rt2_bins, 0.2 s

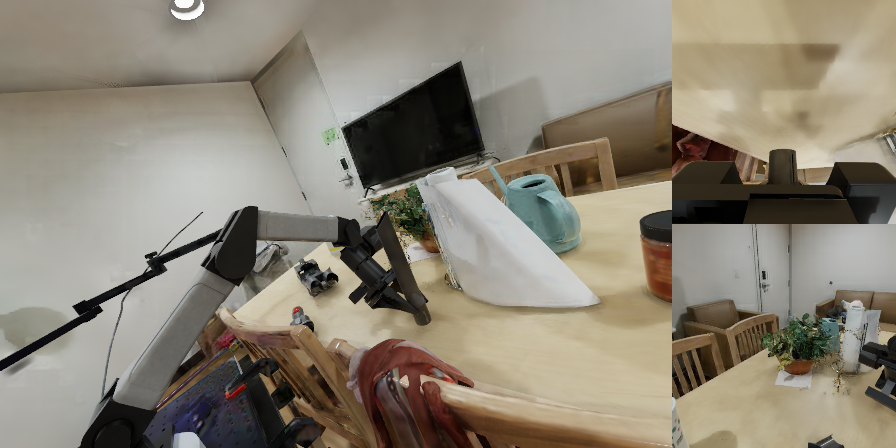R 507 -104 67, 7 -63 -77, 100 5 5, 31. Camera 215 -459 394, 47 86 -22, 76 -52 -40

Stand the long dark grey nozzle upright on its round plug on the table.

0 128 128 127 127 128 128 255
